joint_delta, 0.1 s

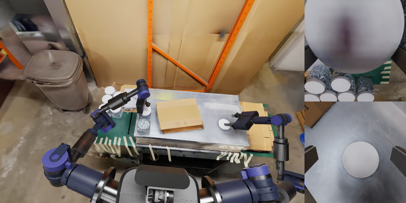R joints 102 -36 -66 -100 77 98 -31, 486 -493 284, 36 44 -82, 76 -65 -1, 90. L joints 22 86 -42 -75 -55 118 26, 519 138 277, 0 1 -100, -100 9 0, 89. Camera -89 31 1360, 53 3 -85, 9 -100 2

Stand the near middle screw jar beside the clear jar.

R521503488479489508543500 L501500501500500499500501
